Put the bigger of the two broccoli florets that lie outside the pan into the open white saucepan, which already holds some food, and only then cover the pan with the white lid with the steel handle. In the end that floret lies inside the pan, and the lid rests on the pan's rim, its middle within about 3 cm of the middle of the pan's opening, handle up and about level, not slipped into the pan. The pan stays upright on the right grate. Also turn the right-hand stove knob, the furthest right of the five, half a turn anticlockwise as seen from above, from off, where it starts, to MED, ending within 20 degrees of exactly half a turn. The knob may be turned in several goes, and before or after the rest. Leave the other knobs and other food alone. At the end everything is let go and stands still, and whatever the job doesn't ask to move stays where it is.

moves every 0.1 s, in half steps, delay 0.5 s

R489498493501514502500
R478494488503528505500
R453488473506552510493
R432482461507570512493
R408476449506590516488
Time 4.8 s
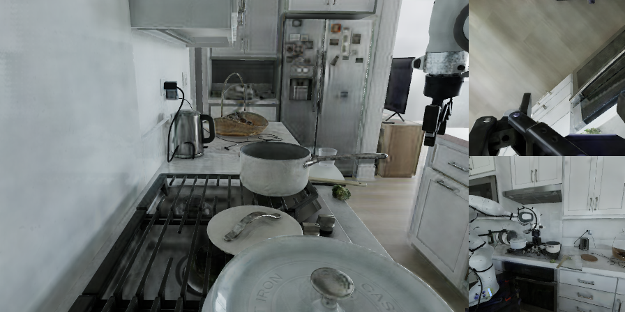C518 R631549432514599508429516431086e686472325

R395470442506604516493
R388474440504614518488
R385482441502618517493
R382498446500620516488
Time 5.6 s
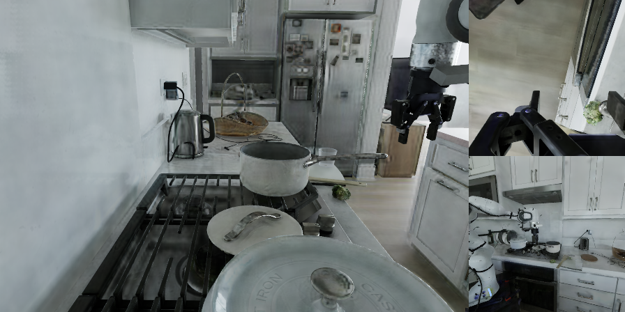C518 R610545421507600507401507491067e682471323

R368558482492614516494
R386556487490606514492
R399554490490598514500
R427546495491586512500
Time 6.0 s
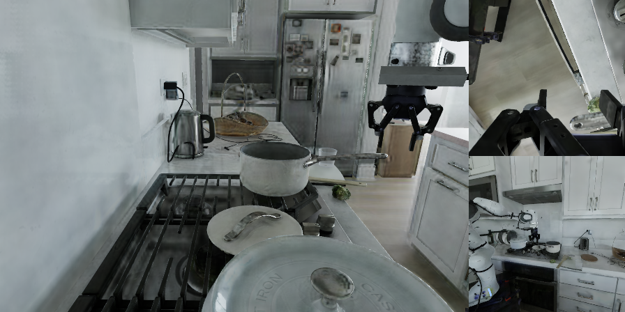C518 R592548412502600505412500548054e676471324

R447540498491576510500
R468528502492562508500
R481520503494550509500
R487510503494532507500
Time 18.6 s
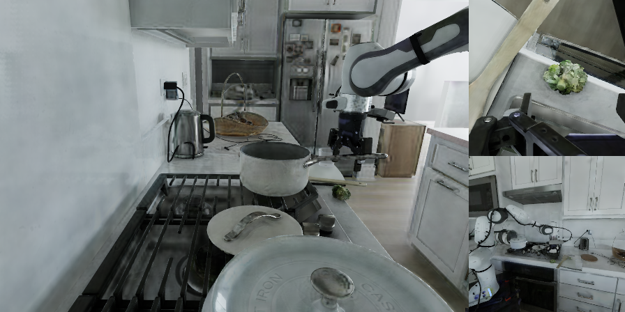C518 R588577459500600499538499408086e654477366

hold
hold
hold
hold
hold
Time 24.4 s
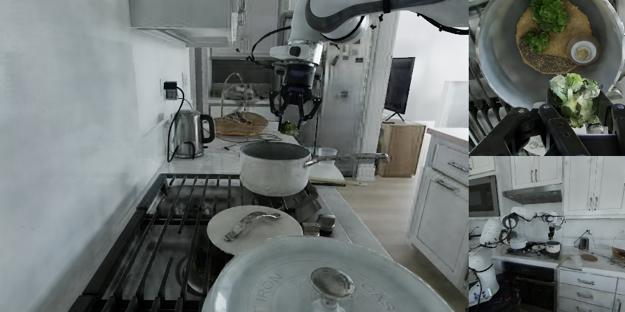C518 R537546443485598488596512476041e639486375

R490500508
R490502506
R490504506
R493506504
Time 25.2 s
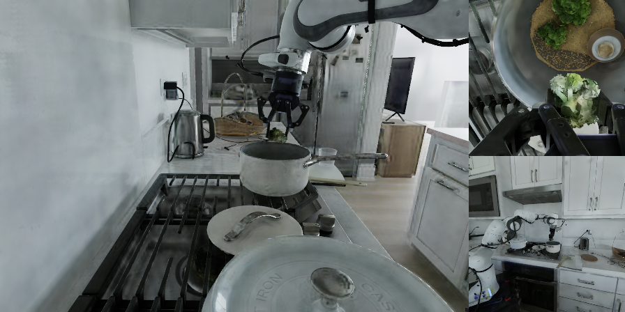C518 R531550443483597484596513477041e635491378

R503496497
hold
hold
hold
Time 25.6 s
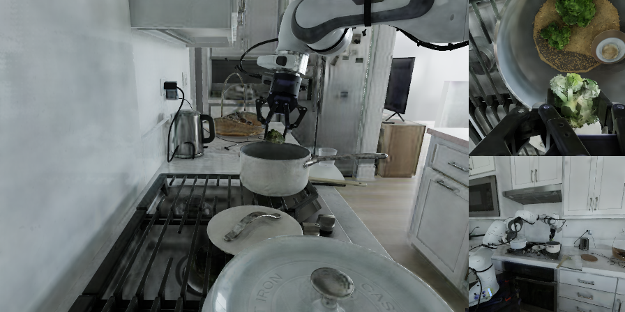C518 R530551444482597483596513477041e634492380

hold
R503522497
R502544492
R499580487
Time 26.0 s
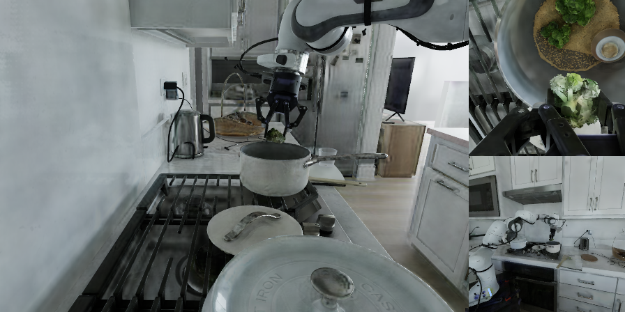C518 R530550444482597482596513477041e634493380

R494608484
R491618481
R491616481
R490600483
R489584485
R490562489
R490546491506500502490
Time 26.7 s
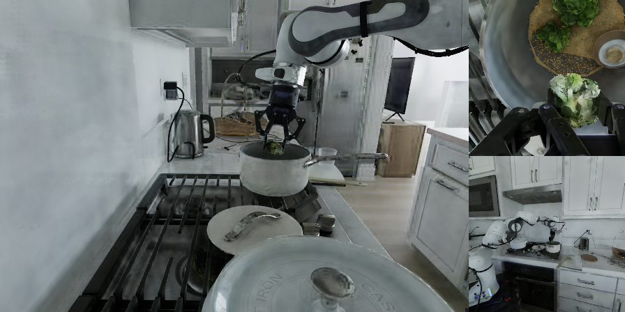C518 R530560442484597481597512477041e634493380

R491528496506500502520
R492516498506500502520
R494508500506500502520
R495506503508500502512
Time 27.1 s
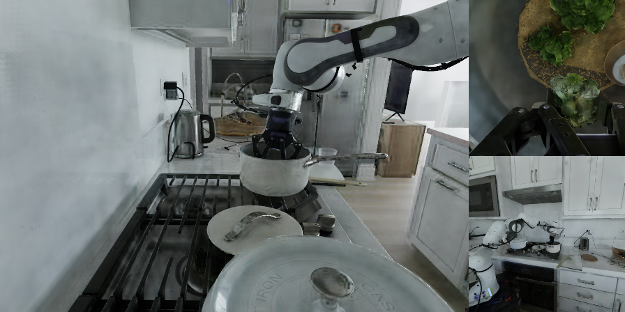C518 R528575439484597480597511477041e634493381

R495506503508500502500
R498506499
R502504499
R506500502
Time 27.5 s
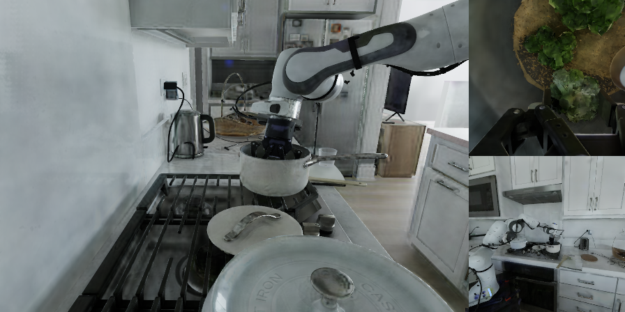C518 R528579438484597480597511477052e633494381

R509498504
R509496504
R507498504
hold
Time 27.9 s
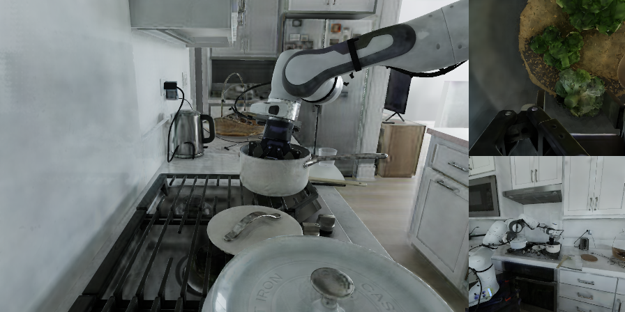C518 R526580438482597482596513477060e633494381

hold
hold
hold
hold
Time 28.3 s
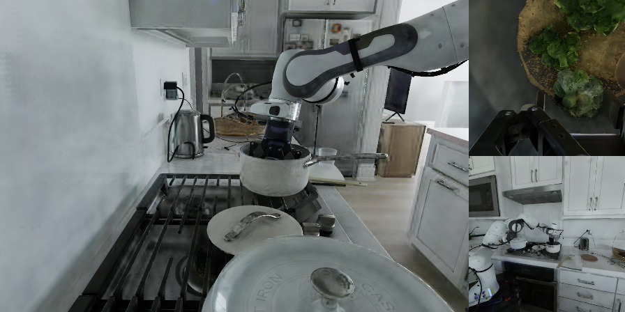C518 R527580438483597483596513477060e633493380

hold
R501478504
R504458507
R510428511
R515406512498502499500
R518384503495512495500
R517372492494522492500
R503382464493540488500
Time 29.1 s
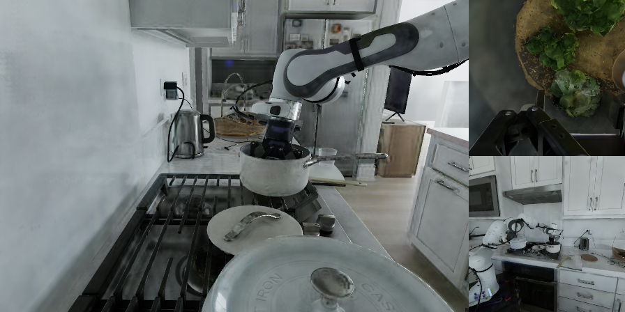C518 R528579439483597484597513477060e634492379

R491398438493554486500
R476430394494566482500
R467458365495572480500
R469488343497570481500
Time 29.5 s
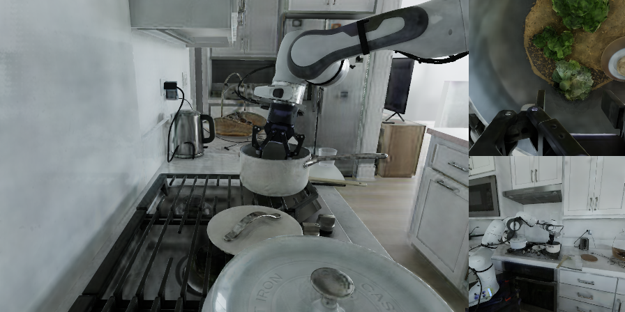C518 R529567440483597486596513476060e635490377

R473510334499566481500
R480522346502558486500
R484528364503552488500
R490532390503544490500
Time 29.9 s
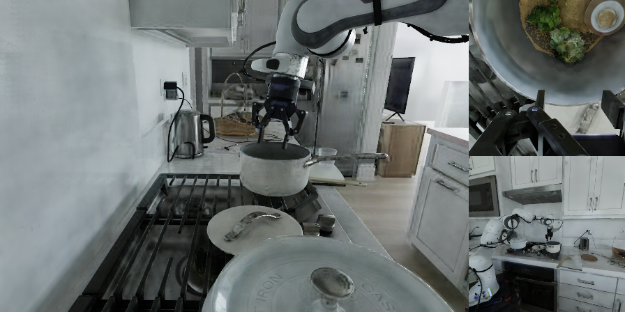C518 R526552431484598488587508451060e636486371

R493532409502538492500
R496534443501526496500
R498536467501518498500
R501526488501512498500
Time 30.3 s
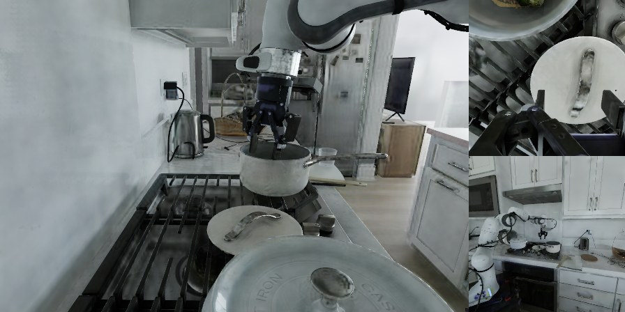C518 R519552406489599491569501428060e636482362

R503514497501508498500
R502504499500506500500
hold
hold
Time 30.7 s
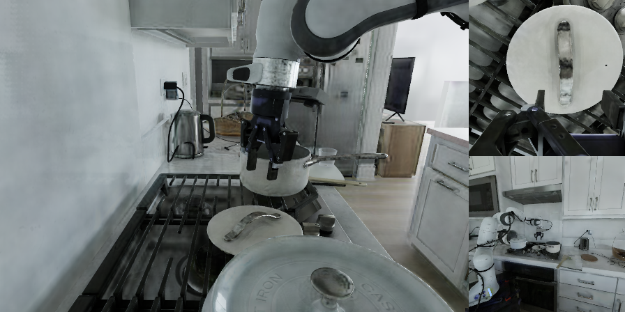C518 R517557392491599494557500418060e636480357

hold
hold
hold
hold
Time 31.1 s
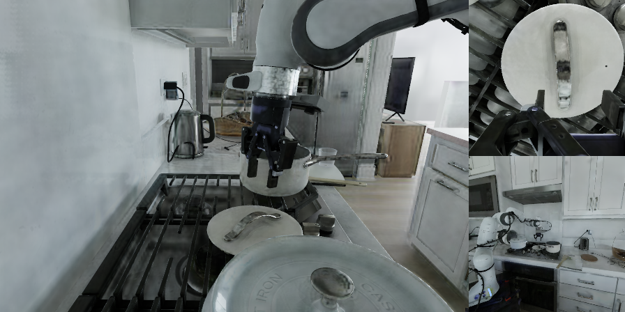C518 R517559391492599494555500417060e636480356

hold
hold
hold
R496516501500496500500
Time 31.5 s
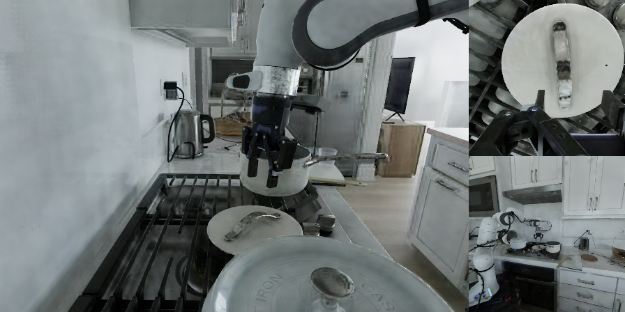C518 R517559391491599494554500416060e636480356

R492532500500490500500
R488558497498482499500
R482580497498476501500
R480590499496478501500
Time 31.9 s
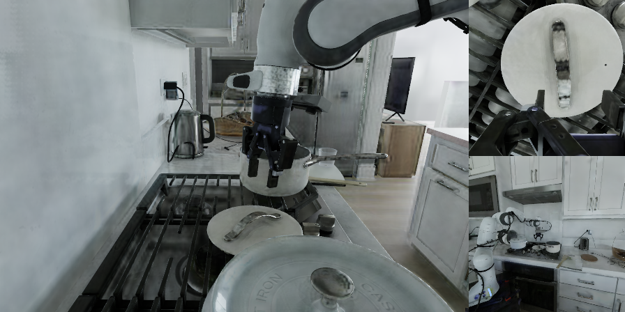C518 R518559391491599494553500415060e637480356

R480592499496482501500
R484580500498486501500
R484568498498490501500
R488550499499492502500
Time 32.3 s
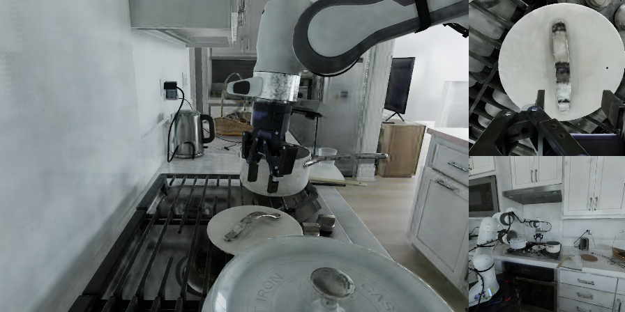C518 R517563391492599494556500417060e636480357

R490536499500494500500
R491522502500494500500
R491512502
R489508501
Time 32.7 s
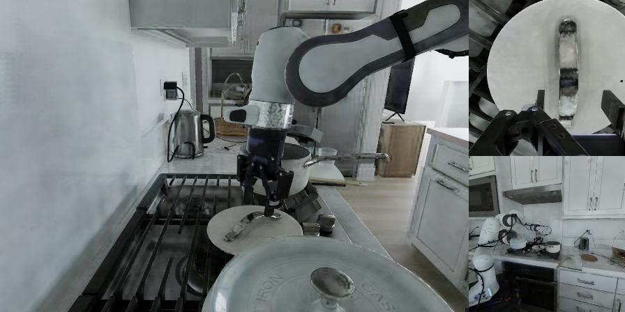C518 R516576390492599492561499421060e633482359

R489508501
R489508501498494501460
R491506502498496501460
R491504502498496499460
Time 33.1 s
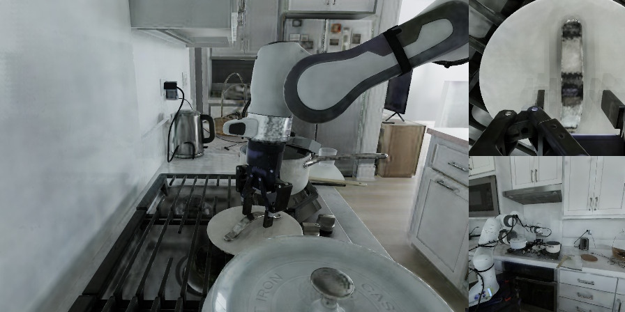C518 R516581390492599492562499421060e632483360

R491502502498498499460
R493498502500500500463
R496498501500500500473
R498496499500500500479
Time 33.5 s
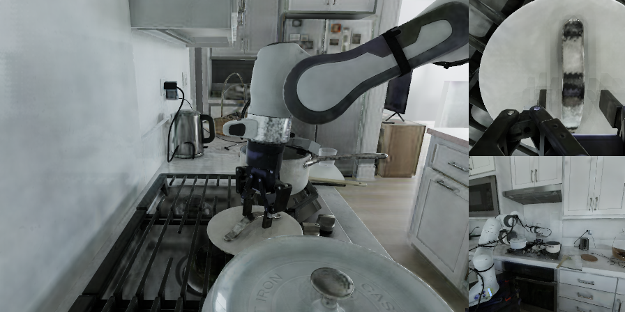C518 R515581390492599492563499422051e632484360

R501496498500500500479
R501496498500500500479
hold
hold
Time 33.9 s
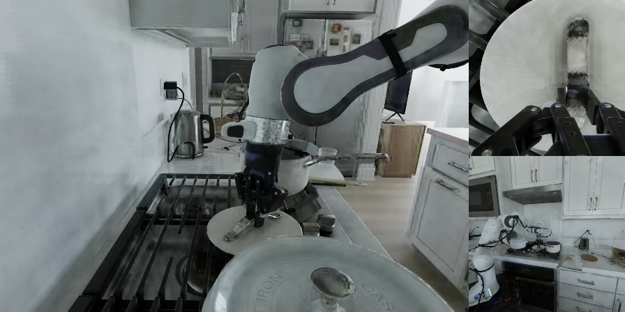C518 R514582390491599492563499423021e631484361

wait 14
R502478501
R506460502
R507426506500502500490
R510398509
R514372516501504502490
R517356521501506502490
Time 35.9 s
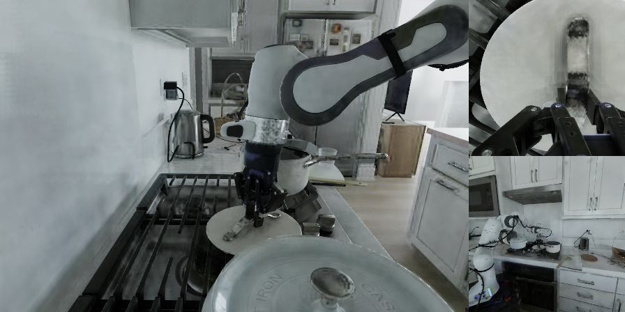C518 R514582390491599492563499423021e631484360

R521358537501508504490
R524366550501510504490
R529390580501512504490
R531408603501512504490
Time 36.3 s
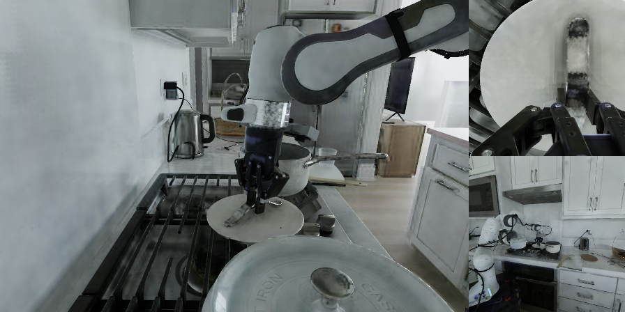C518 R515572390492599492563499422021e633483359

R533438628503514505490
R532460645502514507490
R532482653500516506490
R529494657500516508490
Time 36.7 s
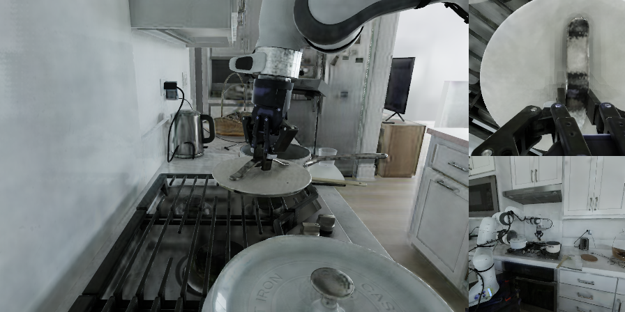C518 R518549395490599493560501420021e637479357

R524510653500516508490
R519522648500516508490
R511532631502516509490
R504538619501514511490
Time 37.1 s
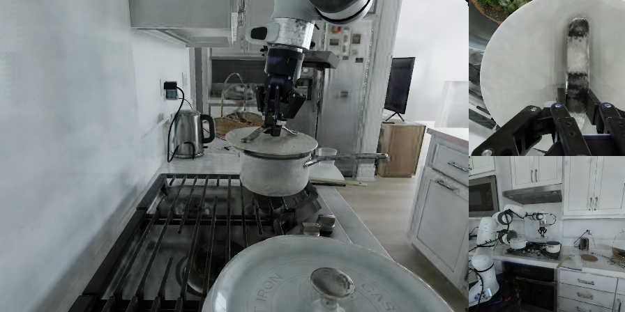C518 R525537412487599497554505416021e640479359

R493544597501512511490
R489546582502510509490
R481546557502506507490
R478544538502504507490
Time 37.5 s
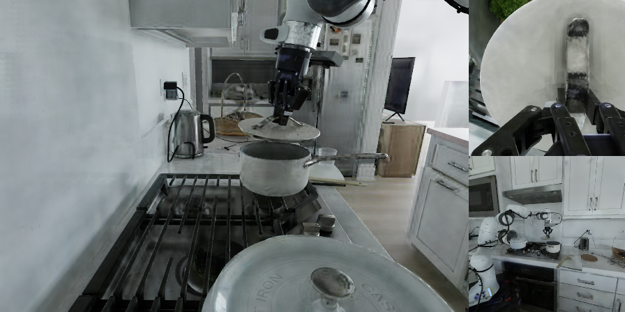C518 R532537434484599498547506412021e640481365

R477532525502502507490
R480520520502502507490
R485514517503500505490
R488510515
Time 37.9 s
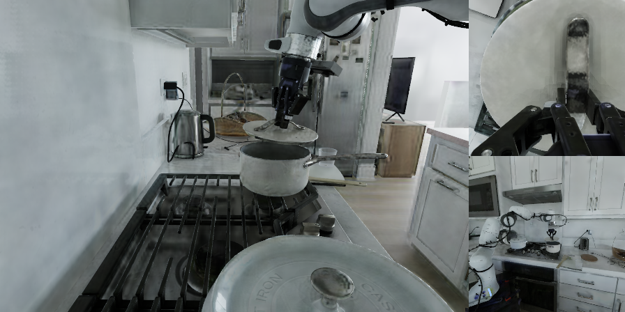C518 R534542446482598499541507409021e639484370

R488510515
R488510515
R490512514
R493510511
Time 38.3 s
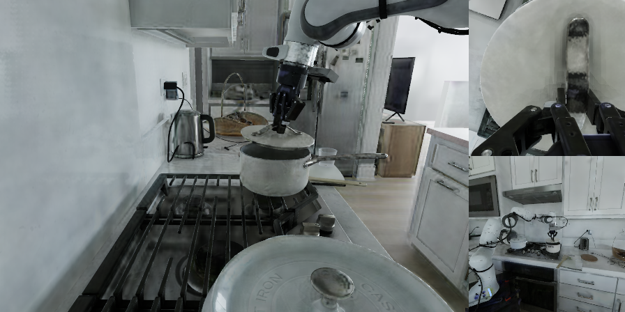C518 R533545448481598499541507409021e638485371

R496508507
R499502504
hold
R502496501
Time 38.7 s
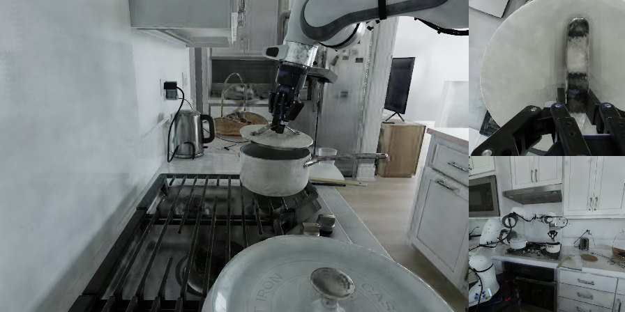C518 R532545449480598500541508409021e638485371

R502496501
R502496501
hold
hold
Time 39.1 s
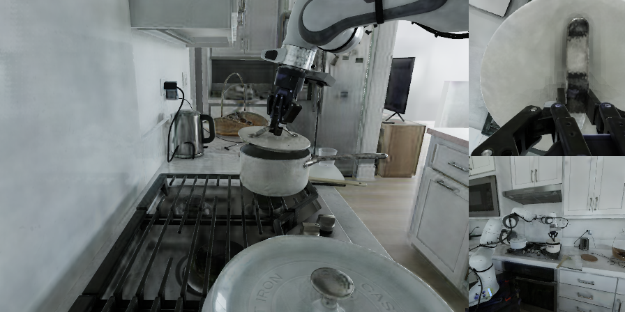C518 R531547450479598500540509409021e637486372

hold
hold
R504500499
R504500499
hold
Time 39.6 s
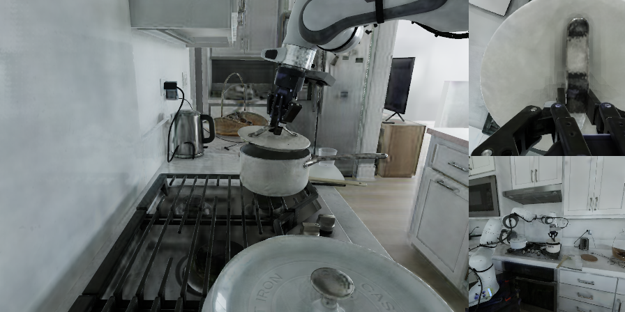C518 R531547450478598500540509409021e637486372

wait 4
R503510497
R503518497
R503526497
R503530497
R503528497
R505522497
R507516496
R510512492
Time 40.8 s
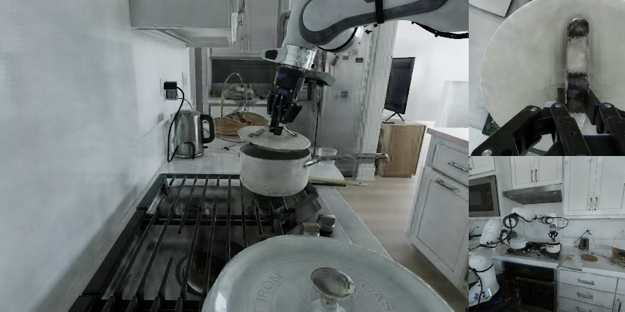C518 R531547450479598500541509409021e637486372

R510512494498500499490
R507514496495500495490
R505516497494500492490
R504520499490500489490
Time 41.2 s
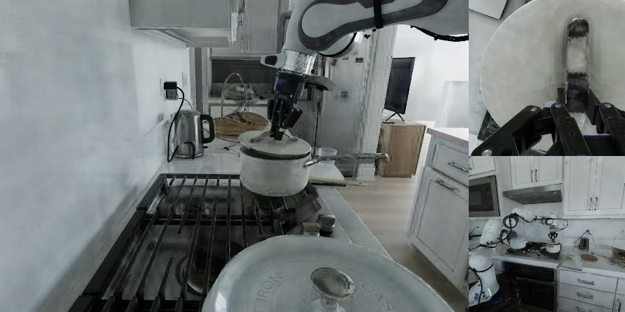C518 R532550449480598499541508409021e637486372

R500522500489500487490
R496524501487500486490
R491526504488502489490
R487526503490502489490
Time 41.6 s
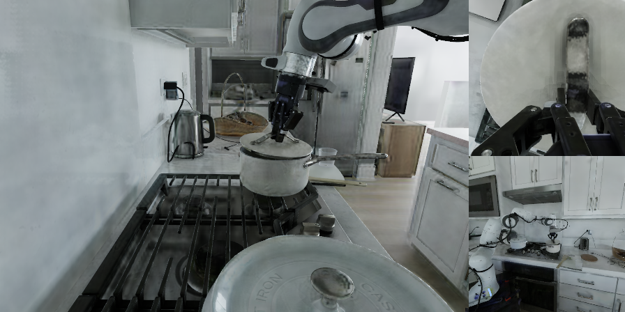C518 R533552449481598499541507409021e638486372

R485522502494502492490
R485518502495502495490
R487518503
R489518501
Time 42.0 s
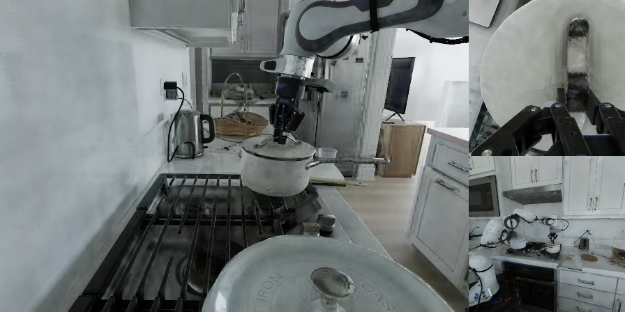C518 R534553449486599495542501409021e636488374

R489518501
R489518501
R490518499
R492516500
